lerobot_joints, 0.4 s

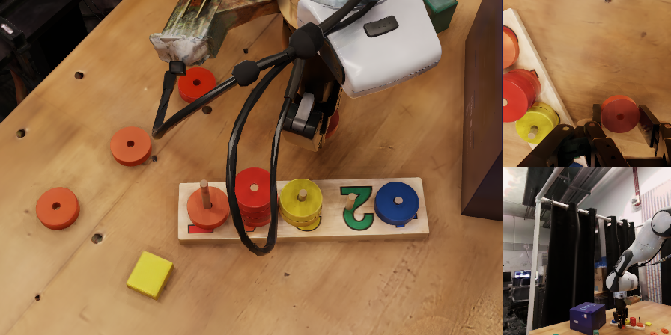R joints 11 21 -12 -118 7 139 -25, 594 -5 34, 1 2 -100, -33 94 1, 36. Camera 768 -289 581, -30 34 -89, 75 67 0
{"j1.pos": 10.9, "j2.pos": 21.2, "j3.pos": -12.1, "j4.pos": -118.2, "j5.pos": 6.9, "j6.pos": 139.0, "j7.pos": -24.9, "grip.pos": 43}

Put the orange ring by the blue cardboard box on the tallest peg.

{"j1.pos": 9.3, "j2.pos": 15.2, "j3.pos": -15.3, "j4.pos": -117.7, "j5.pos": 4.1, "j6.pos": 132.2, "j7.pos": -27.3, "grip.pos": 0}
